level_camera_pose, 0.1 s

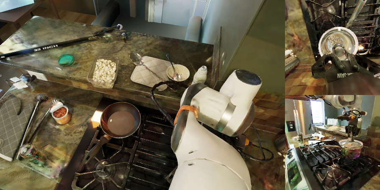R 277 691 317, -1 100 -1, -93 0 36, 44. Camera 896, 1 80 60, 100 -1 0
R569673329499600499407500536044

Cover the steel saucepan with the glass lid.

R571673332500600500407500536070
